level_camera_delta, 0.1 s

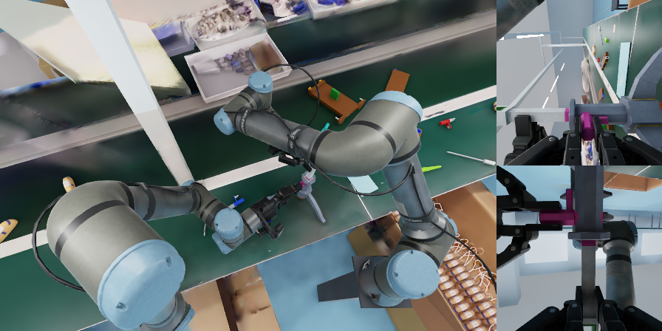R 181 766 396, 58 1 -81, 81 0 58, 17. L 151 860 365, 82 0 57, -1 100 1, 18. Camera 1008, -2 89 46, 100 2 0

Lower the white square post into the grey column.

R500501500501500499513 L500500500500500500513
